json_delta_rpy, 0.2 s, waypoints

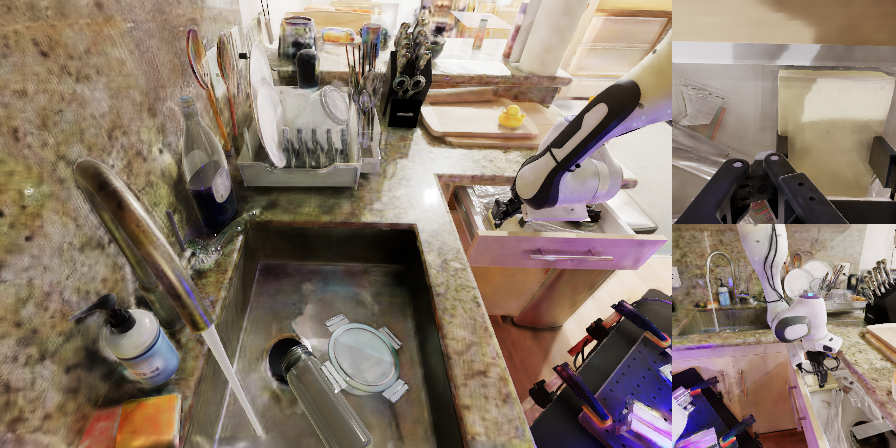R 498 -171 55, 13 -11 -98, 59 81 -1, 60. Camera 247 611 669, 59 -43 -68, -58 -82 2

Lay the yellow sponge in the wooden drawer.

{"arm": {"position": {"x": 4.5, "y": -2.8, "z": -7.9}, "rotation": {"roll": 0.7, "pitch": -0.5, "yaw": -0.1}, "grip": 0.21}}
